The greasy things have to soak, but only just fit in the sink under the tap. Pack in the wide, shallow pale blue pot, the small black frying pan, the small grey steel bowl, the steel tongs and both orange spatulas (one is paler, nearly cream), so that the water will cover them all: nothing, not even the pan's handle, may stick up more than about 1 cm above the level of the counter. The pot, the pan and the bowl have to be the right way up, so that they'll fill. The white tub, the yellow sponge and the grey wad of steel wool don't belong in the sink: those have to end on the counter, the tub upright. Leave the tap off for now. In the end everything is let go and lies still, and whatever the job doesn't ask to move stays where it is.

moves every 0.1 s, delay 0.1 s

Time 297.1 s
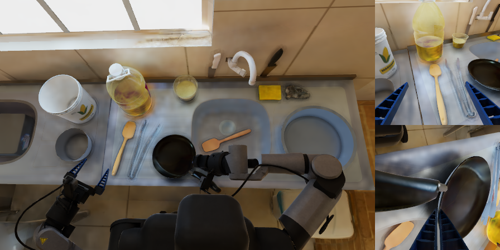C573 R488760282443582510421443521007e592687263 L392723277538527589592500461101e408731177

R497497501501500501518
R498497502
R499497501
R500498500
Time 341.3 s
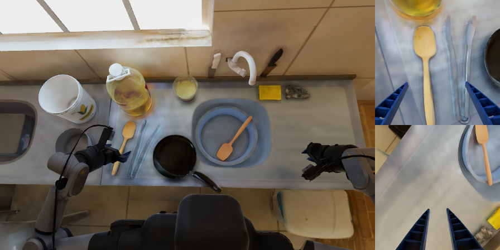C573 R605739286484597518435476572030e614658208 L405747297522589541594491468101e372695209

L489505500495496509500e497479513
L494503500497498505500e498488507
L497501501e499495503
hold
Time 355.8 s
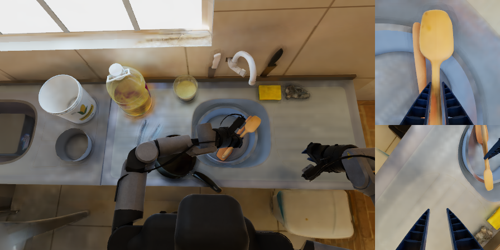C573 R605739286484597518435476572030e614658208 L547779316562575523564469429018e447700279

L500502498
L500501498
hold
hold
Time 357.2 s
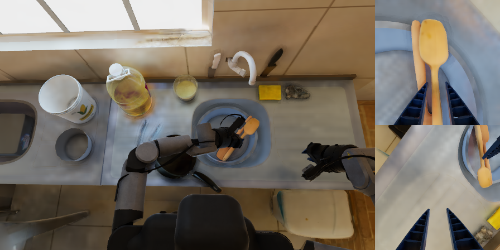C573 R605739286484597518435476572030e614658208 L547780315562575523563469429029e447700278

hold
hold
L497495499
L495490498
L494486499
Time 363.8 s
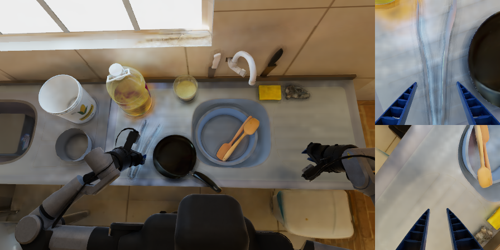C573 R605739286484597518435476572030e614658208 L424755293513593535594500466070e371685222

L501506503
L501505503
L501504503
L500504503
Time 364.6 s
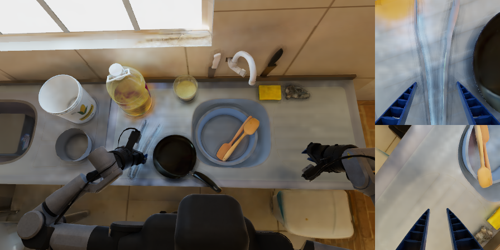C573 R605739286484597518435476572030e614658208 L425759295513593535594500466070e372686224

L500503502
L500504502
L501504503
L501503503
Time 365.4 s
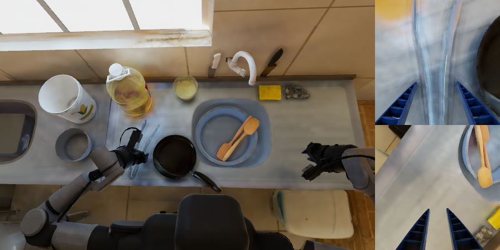C573 R605739286484597518435476572030e614658208 L425762296513593535594500466070e372688225

hold
hold
L500500501500500500460
L500500501500500500460
L500500501500500500460
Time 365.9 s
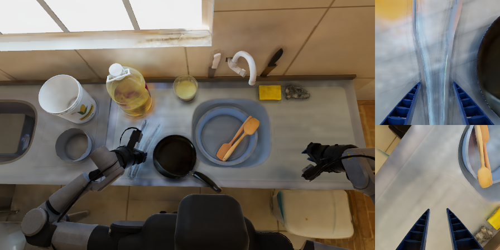C573 R605739286484597518435476572030e614658208 L425762296513593535594500466052e372689226

L500500500500500500460
L500500500500500500460
L500500500500500500460
L502495498500501500490
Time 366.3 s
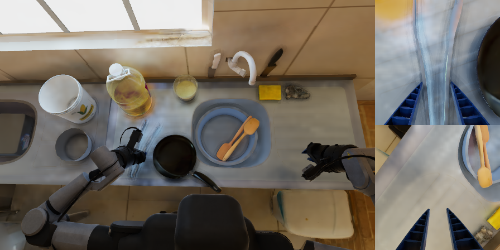C573 R605739286484597518435476572030e614658208 L425762296513593535594500466048e372688226

L504490495500502500490
L505487494500503500490
L505487494500503500490
L505487494500503500490
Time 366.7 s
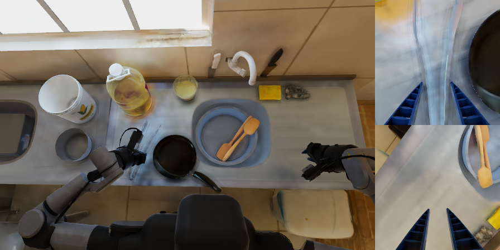C573 R605739286484597518435476572030e614658208 L426758294514593535593500463048e372686225

L506487494
L506487494500502501490
L505488495500503501490
L505487496501503500490e500483498
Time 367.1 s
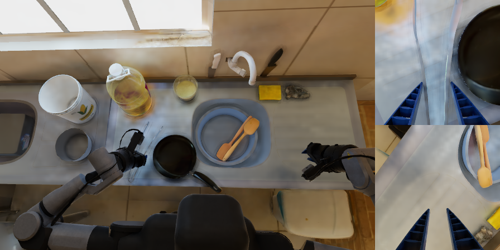C573 R605739286484597518435476572030e614658208 L429753291515593534592500460048e372681225

L505487495501503500490e500482497
L505488493
L506488494500503500490
L506487494500503500490
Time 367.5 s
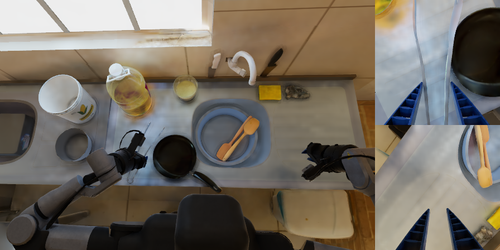C573 R605739286484597518435476572030e614658208 L431748289516593534590500457048e372676224

L505487494500502500490
L505488494500502500490
L505489494500503500490
L503493496
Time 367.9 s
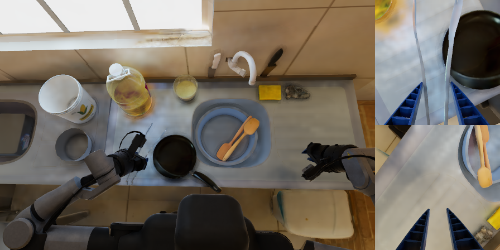C573 R605739286484597518435476572030e614658208 L433743287517593533589500455048e372673223

L501498499
Le501495500
hold
hold
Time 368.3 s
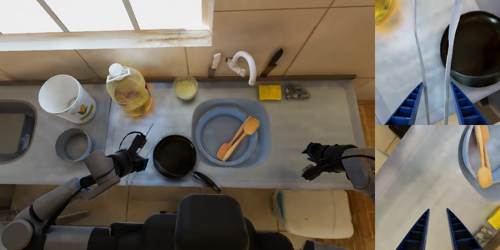C573 R605739286484597518435476572030e614658208 L433742287518593533588500453048e372672223

hold
hold
L501500501e500500501
L504499506501498497490e500504502
L508497513502496494490e499511503
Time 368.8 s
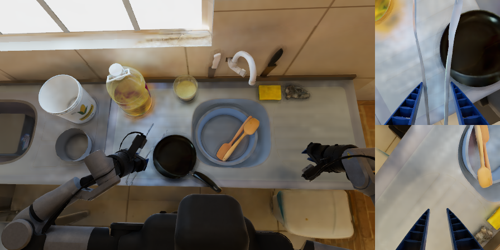C573 R605739286484597518435476572030e614658208 L434742287519593533588499453048e372672223

L512496520503495491490e499517507
L518495526503494488490e500522511
L524494530503494486490e502527516
L531494533503495485490e505530522
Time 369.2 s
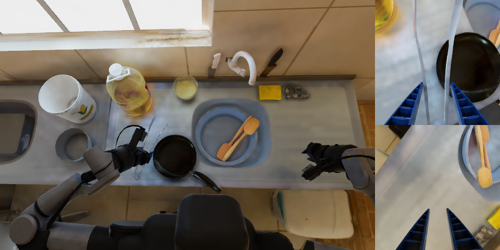C573 R605739286484597518435476572030e614658208 L440740295529588537591487460048e372680227

L539494535502497483490e509530528
L548493534501499483490e513529535
L557493532500500485490e519526542
L566492529500503486490e525521548
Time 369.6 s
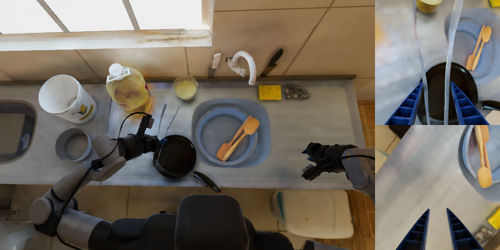C573 R605739286484597518435476572030e614658208 L454739306545580540588468464048e375691236

L573492524499506488490e531515551
L577494518499508492490e538507553
L580495511499510495490e544499553
L580496504500511499490e548492550
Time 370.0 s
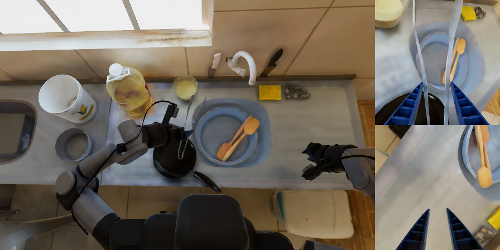C573 R605739286484597518435476572030e614658208 L488736315562572533577452459048e391697258

L576499499502511502490e552485545
L571502494503511505490e553479539
L562505493504510508490e553475532
L554506493507509509490e552473525
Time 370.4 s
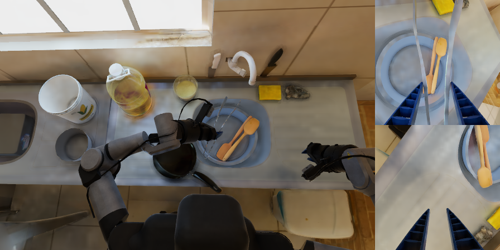C573 R605739286484597518435476572030e614658208 L518737313563573524572455447048e413692275

L544507494508508510490e548472518
L535508495508507510490e543474512
L527506499508506509490e537477507
L519506500507505508490e530481504
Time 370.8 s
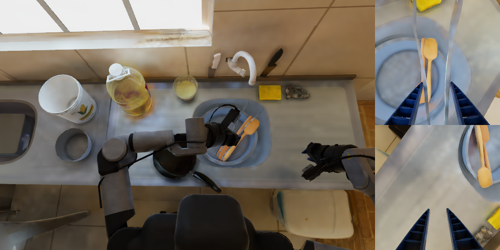C573 R605739286484597518435476572030e614658208 L536740309556579525570470436048e431682281

L512504502506503506490e521485501
L507502502504501503490e512491500
L502500503e505496500
L500499502
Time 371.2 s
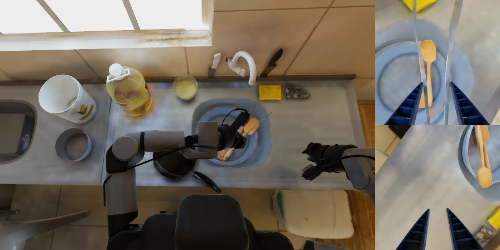C573 R605739286484597518435476572030e614658208 L540742309553580528570479431048e440677282

L499499502
L499499502
L499500502
L499500502
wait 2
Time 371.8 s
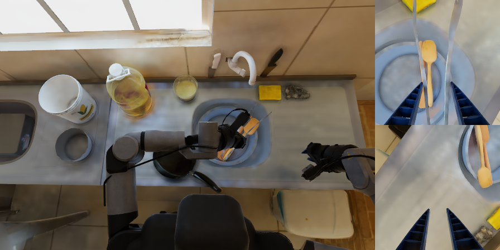C573 R605739286484597518435476572030e614658208 L540742309552580529570479431048e440677282

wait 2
L501505501
L501511502
L501516501
L501517501
L501517501e501521500
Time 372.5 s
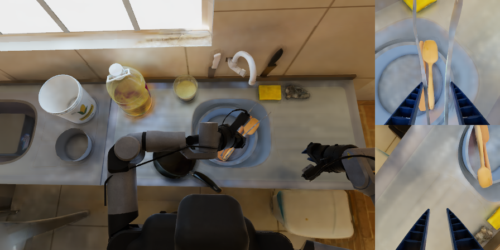C573 R605739286484597518435476572030e614658208 L541746310552580529570480431048e440680282

L500517501e501524499
L501516500
L501515501
L501511501
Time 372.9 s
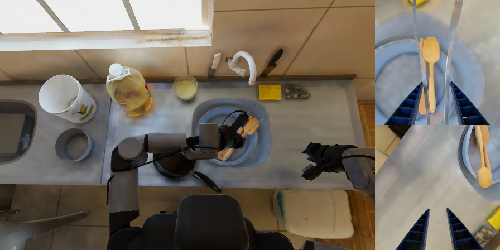C573 R605739286484597518435476572030e614658208 L541751311552580529570480431048e441686281

L501512500e502517498
L501514501e502521497
L501517500
L501516501
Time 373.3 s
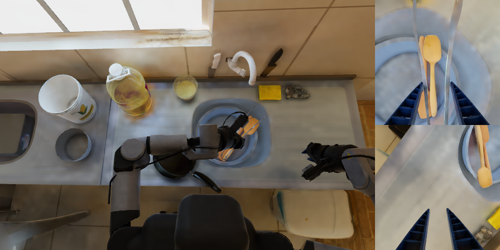C573 R605739286484597518435476572030e614658208 L541757312552580529570480431048e441692281

L502516501
L501517501
L501517500e502519496
L501516500e502520495
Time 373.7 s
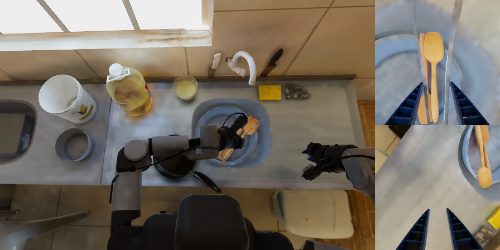C573 R605739286484597518435476572030e614658208 L542762312552580529570480431048e442695280

L501511499
L500510500
L501511501
L501513500
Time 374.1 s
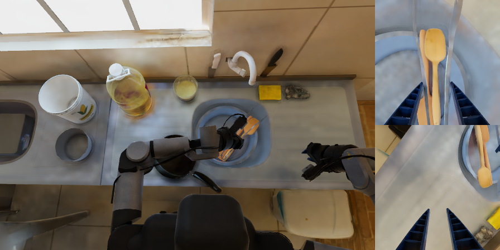C573 R605739286484597518435476572030e614658208 L542767313552580529570480431048e443700279

L501511500
L501510499
L500509500
L501509499e502511496
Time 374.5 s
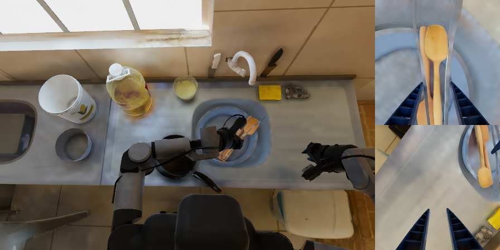C573 R605739286484597518435476572030e614658208 L542771314552580529570480431048e444702278

L501508499e502511496
L501507499
L500506500
L501506499
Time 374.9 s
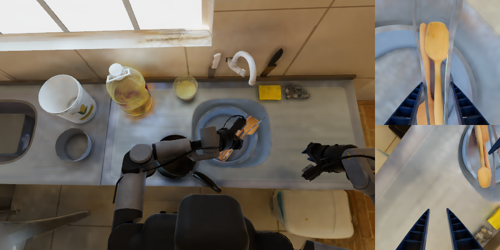C573 R605739286484597518435476572030e614658208 L543773314552580529570480431048e444705277

L501506499
L500506499
L500506499
L501506499
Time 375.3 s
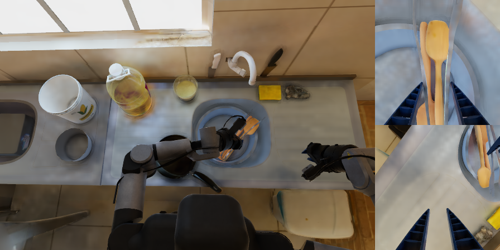C573 R605739286484597518435476572030e614658208 L543775314552580529570480431048e445706277

L501506499
L501506499
L500506499
L500505499
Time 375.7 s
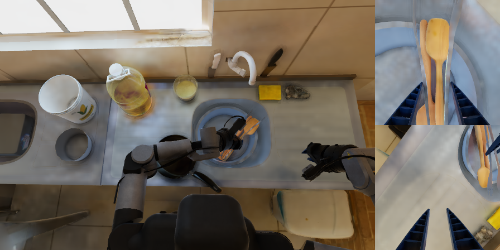C573 R605739286484597518435476572030e614658208 L543776314552580529570480431048e445707276

L500506499
L501505499
L501504499
L501502498
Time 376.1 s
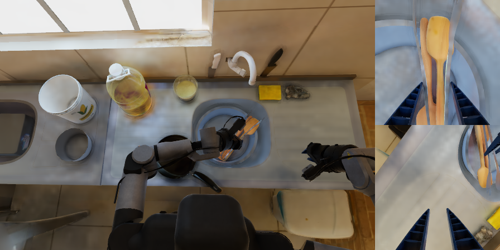C573 R605739286484597518435476572030e614658208 L543778315552580529570480431048e445707276

L500502498
L500502498
L500501498
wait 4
L500500500500500500514
L500500500500500500513
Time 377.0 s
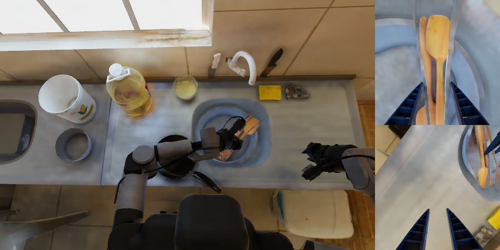C573 R605739286484597518435476572030e614658208 L543778314552580529570480431048e446708276

L500500500500500500510
hold
hold
hold
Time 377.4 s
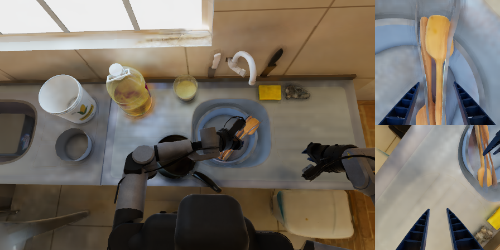C573 R605739286484597518435476572030e614658208 L543778314552580529570480431059e446708276

hold
L498495498
L496489497
L494486499
L494486500
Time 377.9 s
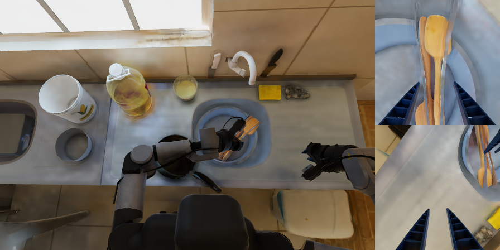C573 R605739286484597518435476572030e614658208 L542776313552580529570479431059e444707276

L494486499
L494485498
L495485498
L495486499
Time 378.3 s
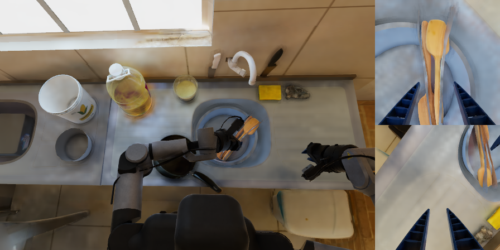C573 R605739286484597518435476572030e614658208 L540771312552580529570479431059e441705277

L496490500
L496490500e495503499
L495488498e494503499
L494487498
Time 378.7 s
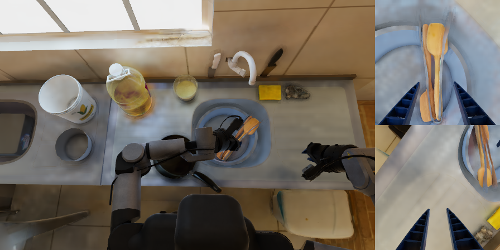C573 R605739286484597518435476572030e614658208 L538766311552580529569480431059e439703278

L494487498
L494486498
L495485498
L494486499
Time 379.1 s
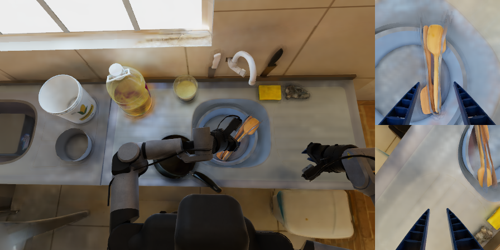C573 R605739286484597518435476572030e614658208 L536761310552580529569479431059e436702278

L494486499e495502499
L496490500e497505498
L499496500
hold
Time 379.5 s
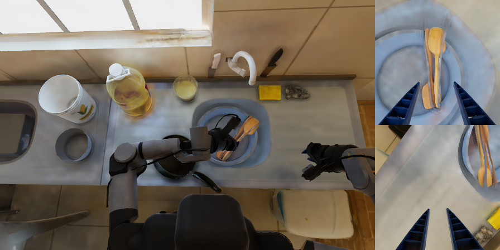C573 R605739286484597518435476572030e614658208 L534756309552580529570479431059e434702278

hold
hold
L496500502e497500500
L483500506500500502500e489499499
L465500512499499503500e477496497
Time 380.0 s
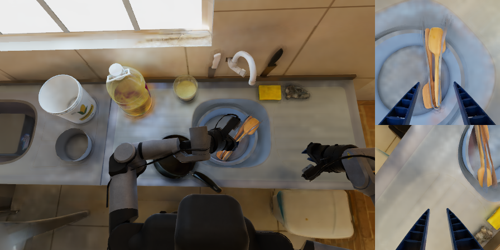C573 R605739286484597518435476572030e614658208 L532756310552580529569480431059e432702278

L448500516499499504500e465494494
L434499517499499506500e457492490
L423496515499499507500e452489485
L416493510499500507500e447486479
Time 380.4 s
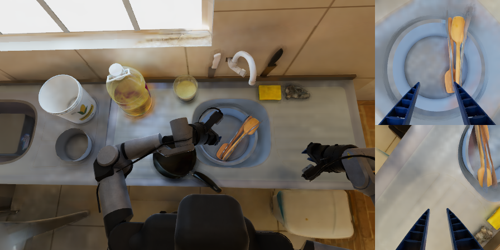C573 R605739286484597518435476572030e614658208 L514756315547584528570484431059e420700276

L411491504499501508500e446482473
L409489496499502508500e447478467
L411485489499503509500e451474462
L415483482499504510500e457471459
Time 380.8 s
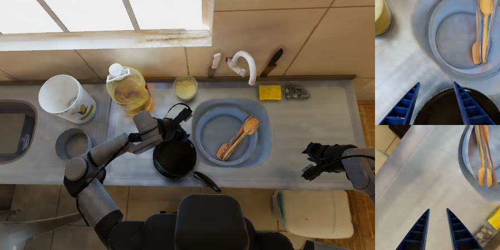C573 R605739286484597518435476572030e614658208 L473751317537589526569493428059e396691264

L424481476499505509500e463468458
L432481473499505509500e470468458
L442481472499506509500e478469461
L453482472499506508500e485471466
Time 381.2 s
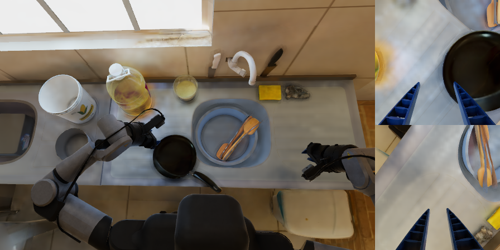C573 R605739286484597518435476572030e614658208 L446745310527594522563500422059e382680250

L464485476498504507500e490475472
L474489481498503505500e495482480
L485493489499502503500e497489487
L494497496e499495495
